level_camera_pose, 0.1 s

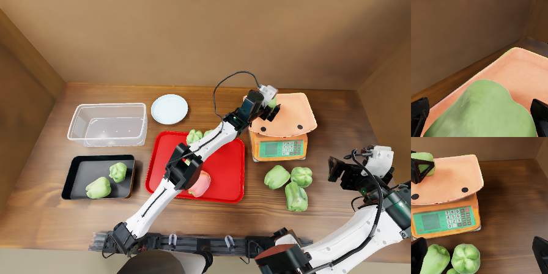R 425 563 221, 9 54 84, 99 0 -11, 95. L 267 678 548, 68 27 69, 71 0 -70, 95. Camera 845, 0 88 48, 100 0 0
R606641305509554584599500489095 L567670387568527569571500430095

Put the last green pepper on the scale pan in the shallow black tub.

R606641305509554584599500489096 L568672388567529568571500430096
